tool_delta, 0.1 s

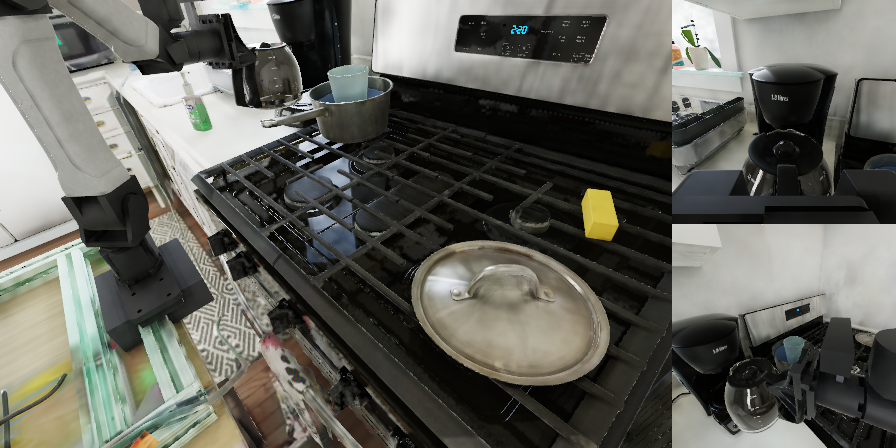R -227 146 833, 52 7 85, 85 0 -52, 26. Camera 352, -8 62 78, 99 12 0

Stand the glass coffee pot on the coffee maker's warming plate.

R487504512499497501474
